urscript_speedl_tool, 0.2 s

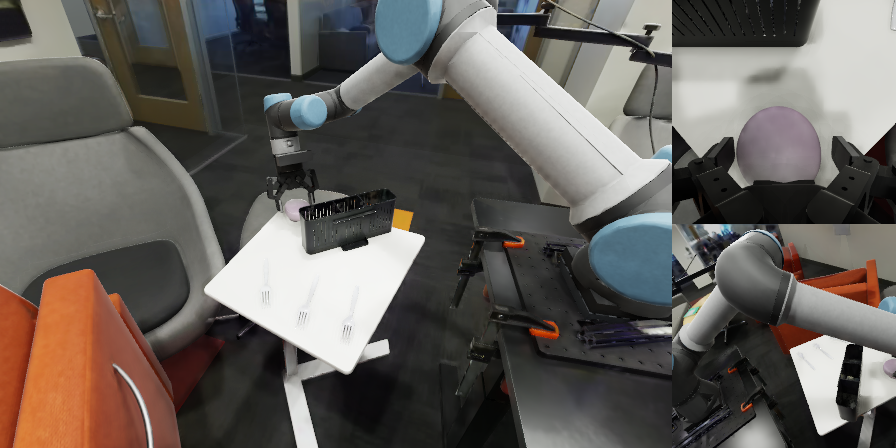R -101 553 800, 16 93 -33, -91 0 -42, 85. Camera 593, 1 61 79, 100 -2 0

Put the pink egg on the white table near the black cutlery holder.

speedl(in_tool([0.003, 0.000, -0.005, 0.00, 0.00, 0.00]), a=5)
rq_move(0)
